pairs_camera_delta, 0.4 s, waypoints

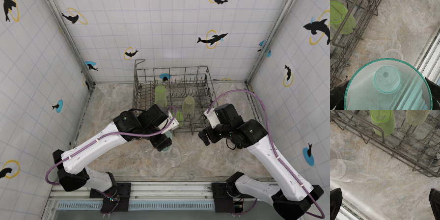R 195 92 791, -30 9 95, 83 -47 31, 95. L -2 116 755, 44 29 85, 51 70 -50, 76. Camera 971, -2 -57 -82

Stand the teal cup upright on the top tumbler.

R: position x=+0 y=+0 z=+0 rotation rx=+0.0 ry=+0.1 rz=+0.0 grip=+1 | L: position x=+2 y=+6 z=+13 rotation rx=+0.5 ry=+0.3 rz=-0.8 grip=-5
